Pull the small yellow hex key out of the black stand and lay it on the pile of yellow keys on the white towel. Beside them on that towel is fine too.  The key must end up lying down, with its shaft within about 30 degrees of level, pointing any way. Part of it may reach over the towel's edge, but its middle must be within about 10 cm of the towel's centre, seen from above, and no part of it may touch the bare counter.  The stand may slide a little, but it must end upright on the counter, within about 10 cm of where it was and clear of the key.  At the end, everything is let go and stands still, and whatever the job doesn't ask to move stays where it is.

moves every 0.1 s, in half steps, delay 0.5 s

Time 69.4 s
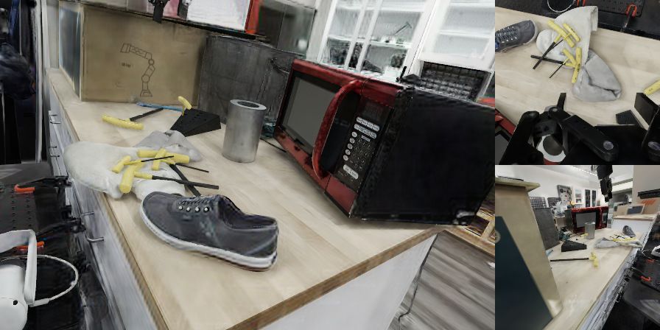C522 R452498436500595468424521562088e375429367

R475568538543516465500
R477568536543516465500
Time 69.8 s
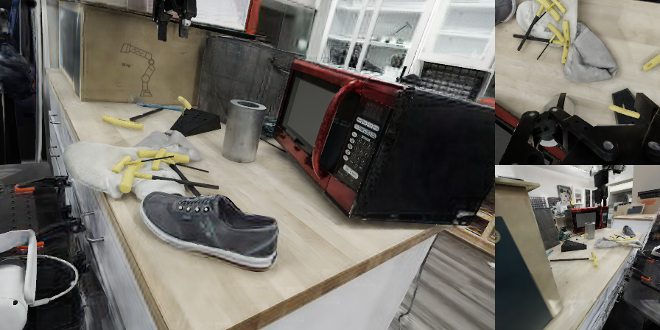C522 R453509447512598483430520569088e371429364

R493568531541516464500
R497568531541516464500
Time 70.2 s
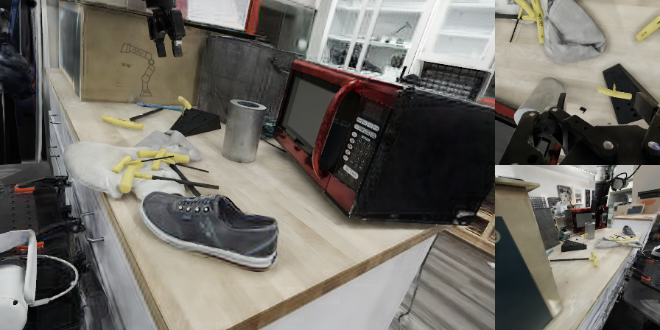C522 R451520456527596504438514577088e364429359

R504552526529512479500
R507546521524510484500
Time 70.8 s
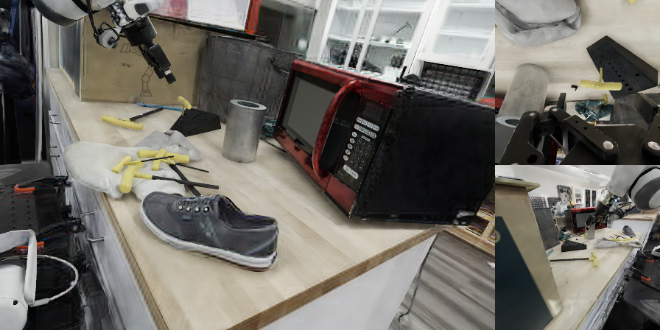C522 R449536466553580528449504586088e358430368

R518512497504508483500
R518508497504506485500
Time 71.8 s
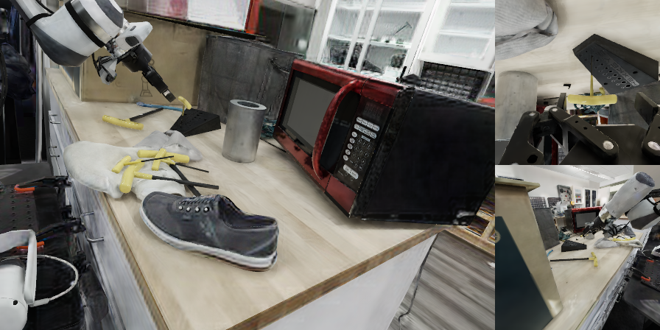C522 R450547472562570537453494588088e343443396

R508496501
R508498499
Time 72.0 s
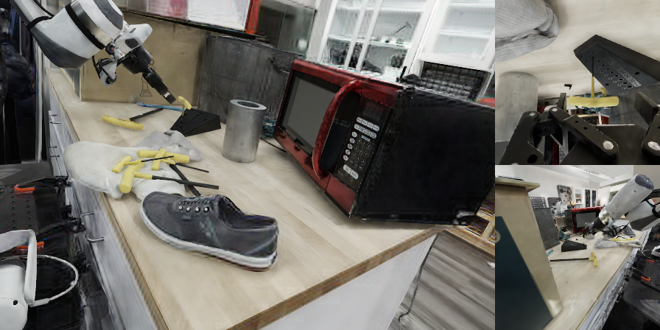C522 R451548472562569537454495589088e342444398

R506498499
hold
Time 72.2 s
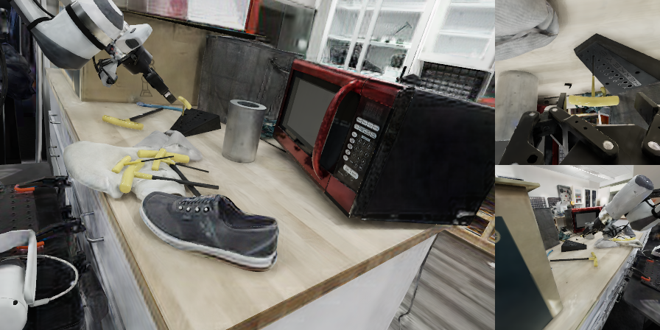C522 R451548473563569537454495588088e341445398

hold
hold
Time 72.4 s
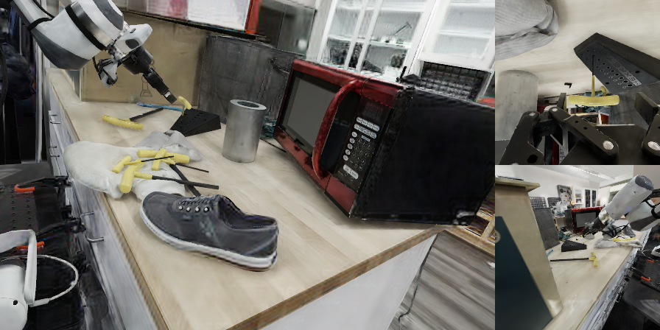C522 R451547473563568537454495589088e341445399

hold
hold
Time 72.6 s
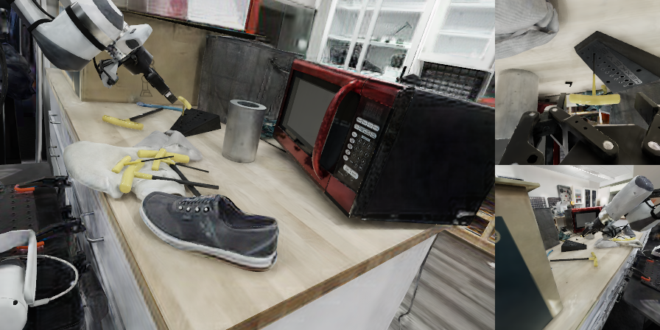C522 R452547473564568537454495589088e340446400

hold
R501512504500500502492
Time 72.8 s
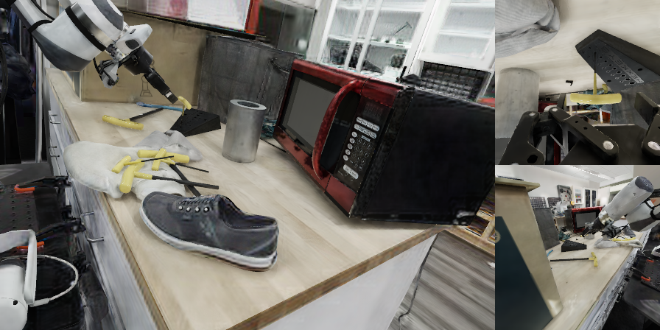C522 R452547473565567537454495589088e339447401

R505522509500500502492
R515538516500498502467
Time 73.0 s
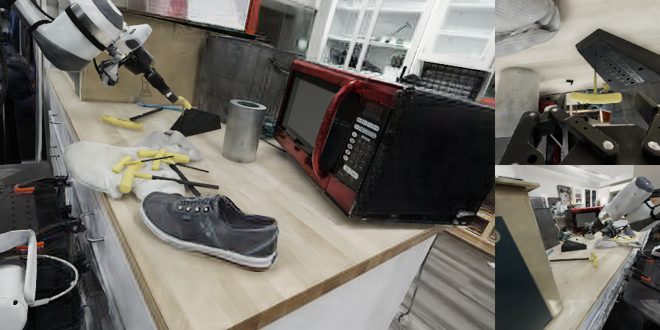C522 R452547472565567537455495589088e339448401

R521542521500498500474
R528538524500498498476
R530528526499498496468
R526520528499498496477
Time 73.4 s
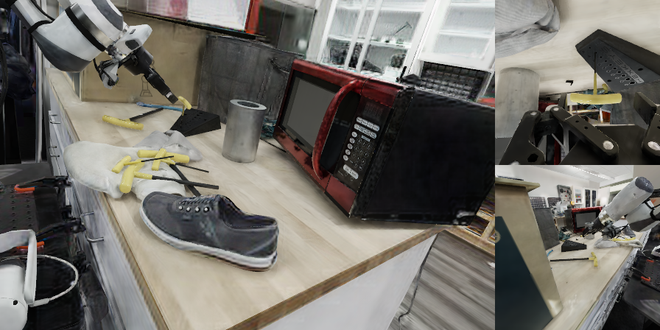C522 R452548473565567537455495589082e339448402

R524512527499498496485
R520508527499498496495
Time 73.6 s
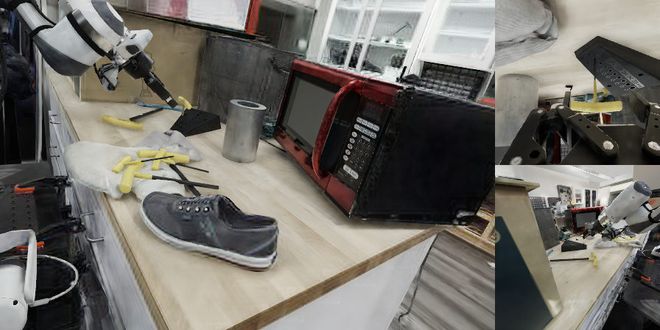C522 R452551473563568537455494589072e341449404

R516504524
R516502524501498496490
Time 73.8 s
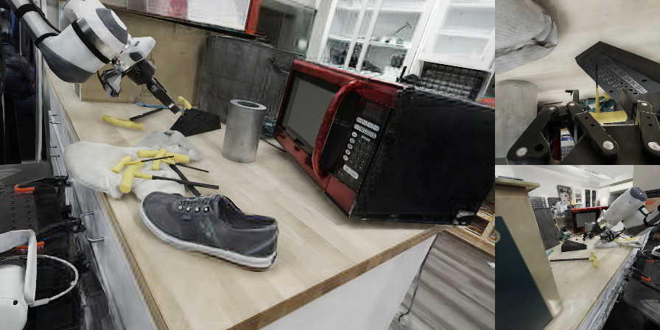C522 R454555473563568537455493589053e342452409

R516502524501498496490
R516504524501498496492e513510516
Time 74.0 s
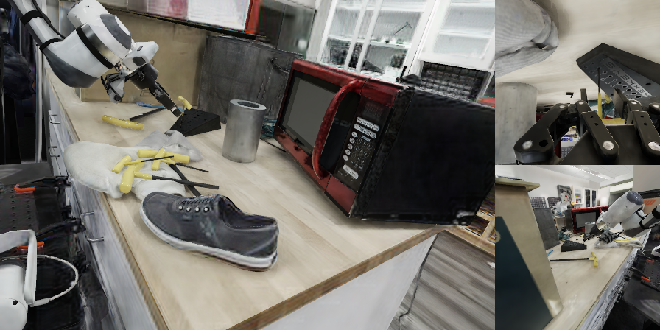C522 R456557474563568537454494589037e343454412

R513502522e514504512
R509498521
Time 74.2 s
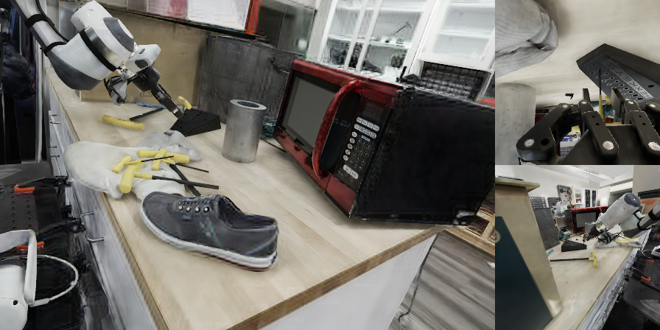C522 R457558475563568537454494589034e344455414

R507494517
R507490517
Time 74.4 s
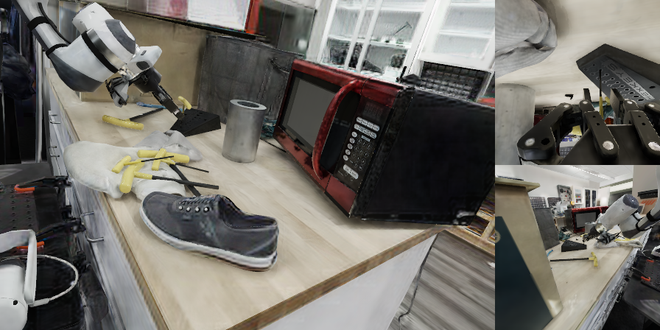C522 R458559475563568537454494589028e345456415

R505488518
R505488518
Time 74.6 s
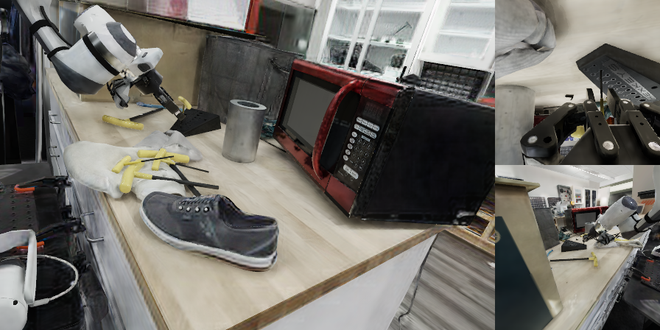C522 R459560476564568537455494589024e345457417

R502490514
R501494508
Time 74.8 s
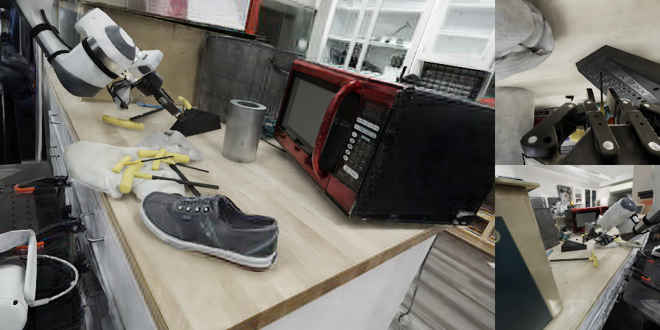C522 R459561476564567537456494589024e346457417

hold
hold
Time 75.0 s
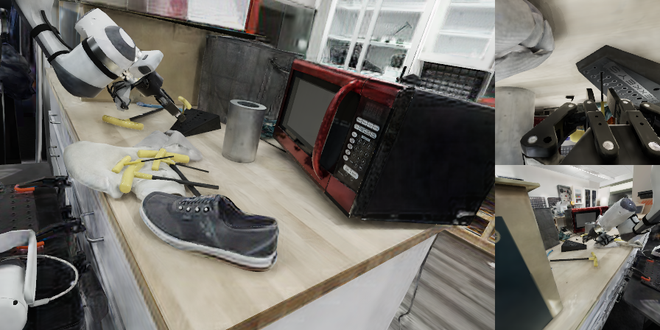C522 R459561476564567537455494589024e346457417

hold
hold
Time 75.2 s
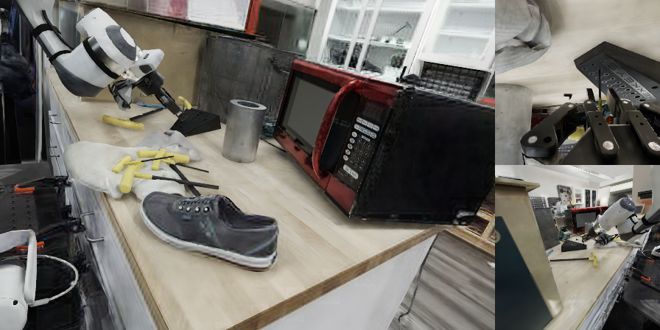C522 R459560478564567537454494589024e346457417

R498502500500502502476
R498500500500502502476
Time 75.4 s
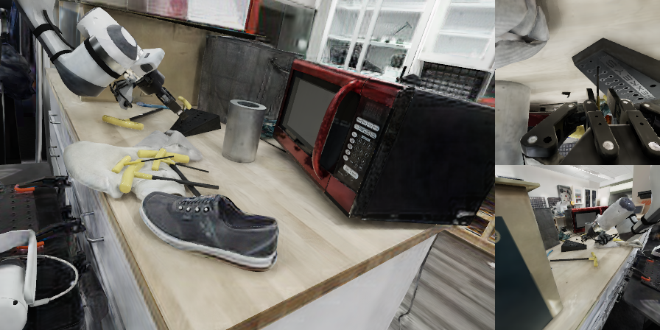C522 R460560478564566538453495588024e346457417

R498500498500502502479
R500500498498502502489
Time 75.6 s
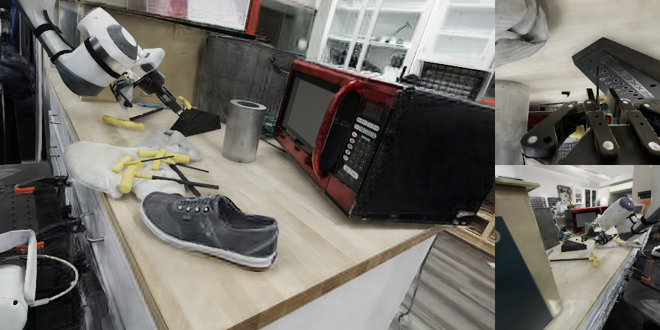C522 R460560478564566538453495588024e346457418

hold
hold
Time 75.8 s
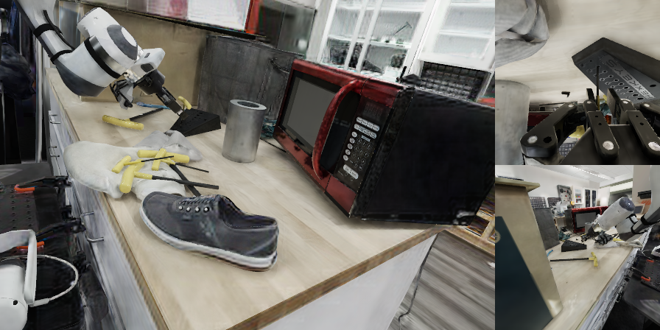C522 R460560479564566538453495588022e346457418

hold
hold
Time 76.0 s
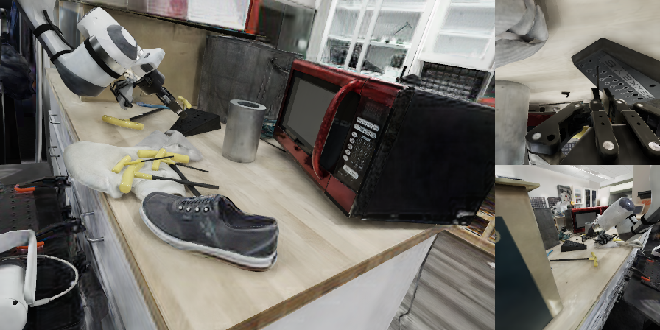C522 R460560479564566538453495588008e346457417

hold
hold
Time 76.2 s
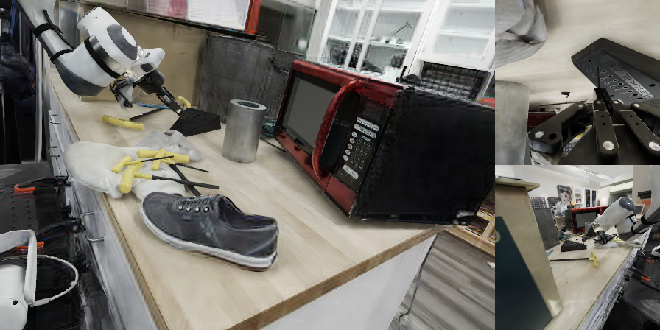C522 R460560479564567538454494588004e346457417

hold
R500490500
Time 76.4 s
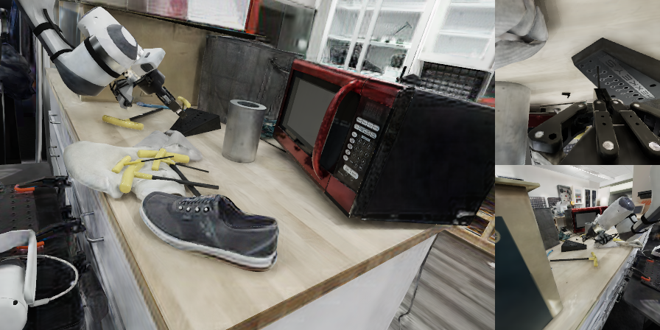C522 R460560478564567538454494589004e347456417

R500478498
R500456498
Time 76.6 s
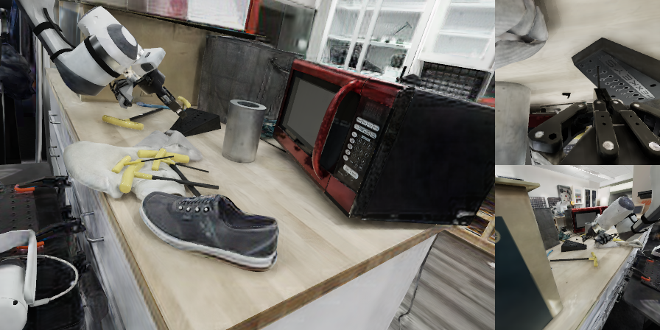C522 R460560478564567537454494589004e347456416

R499438496
R495418482495494505496
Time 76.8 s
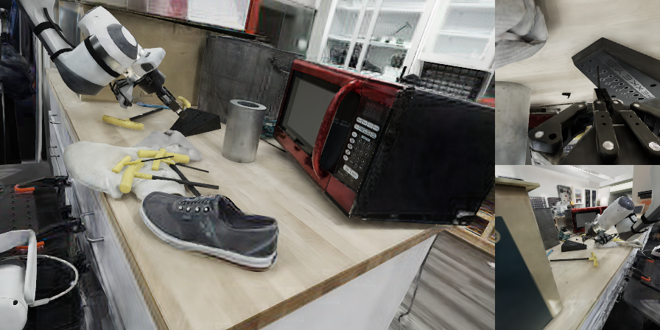C522 R460560478564567537454495589004e347456416

R491408467489490510496
R484424444479484519496
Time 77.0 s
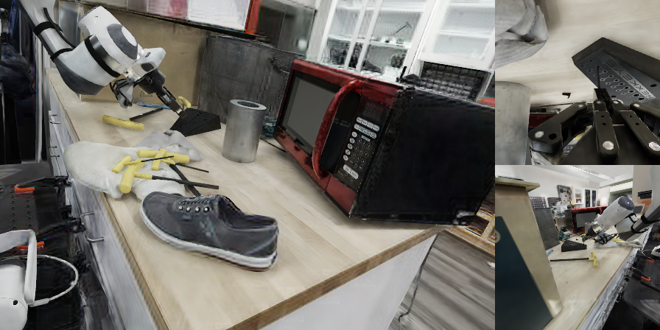C522 R460560478564567537454495589004e347456416

R473454425472480528496
R461494413465474538496
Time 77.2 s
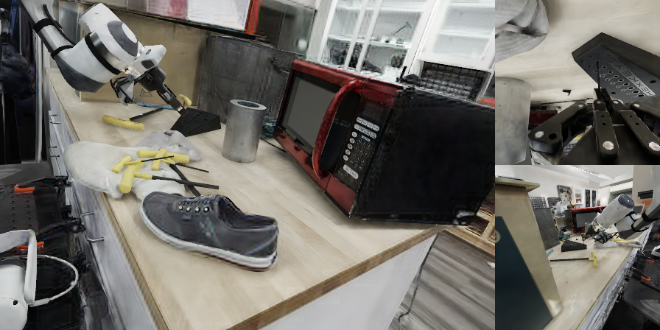C522 R460557479565567537454496589004e347454414

R454524406458470543496e616430305
R453536400452468544496e583458336
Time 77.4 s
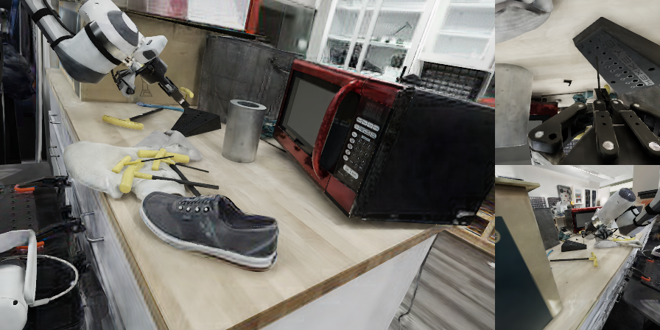C522 R461549478566566536453498588004e347449408

R452530394450466542496e546478362
R449520388447464540496e516488380
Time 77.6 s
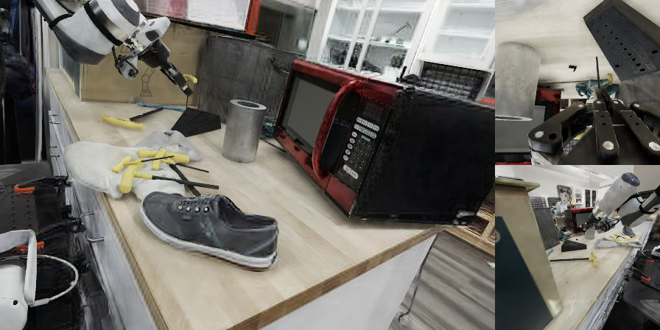C522 R463539475565568534452503587004e350441397

R447508387449462540496e497496397
R450496394457462537496
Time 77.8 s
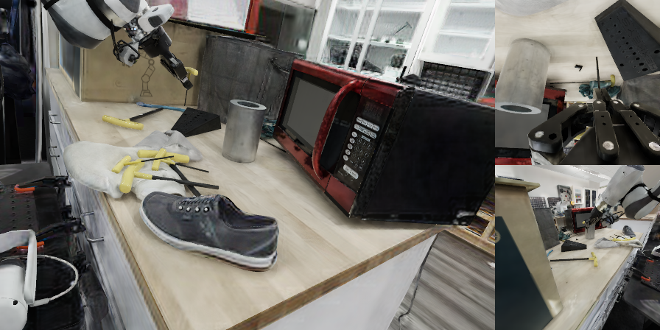C522 R462536469560573532448505586004e357433383

R460482407464466530496
R469474418469472523496
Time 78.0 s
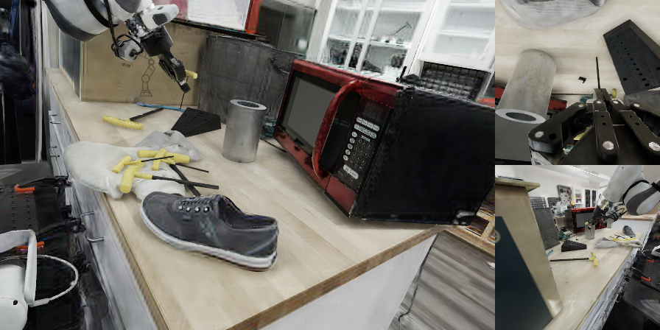C522 R462538463553580527444509582004e364430374

R474472423471474521496
R477474425471476521496
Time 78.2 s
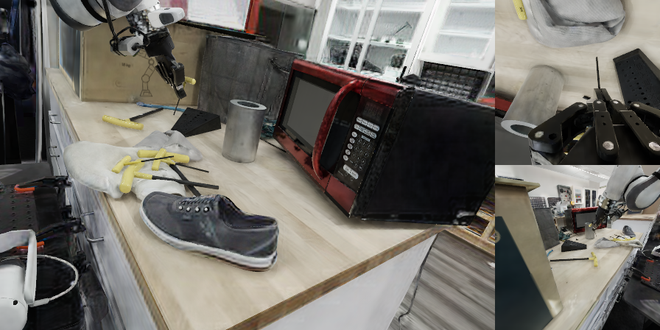C522 R461541457546586520439514578004e366429369

R479476424471476521496
R481480426471476521496
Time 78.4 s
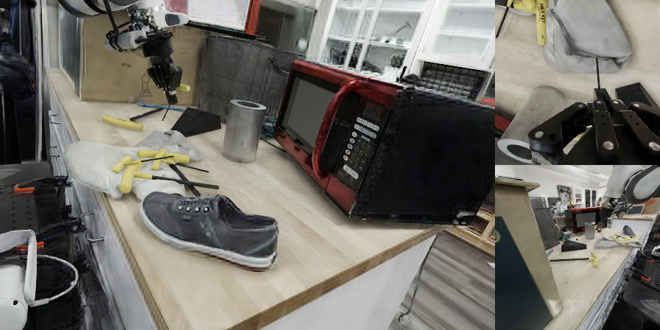C522 R457544448533594510430518569004e368429363

R483482426469476521496
R487484425468476519496
